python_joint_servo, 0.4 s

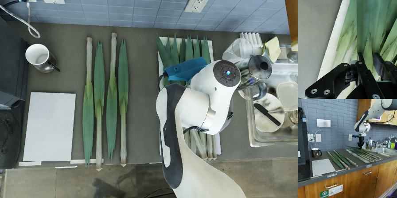R joints 34 23 -49 -113 21 125 143, 586 -120 233, -2 0 -100, 19 -98 -1, 23. Camera 489 141 998, 15 -16 -97, -16 -98 14
arm.servo_j([0.597, 0.402, -0.858, -1.970, 0.366, 2.187, 2.501])
arm.gripper.move(0.023)

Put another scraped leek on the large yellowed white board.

arm.servo_j([0.605, 0.442, -0.893, -1.976, 0.433, 2.219, 2.720])
arm.gripper.move(0.000)
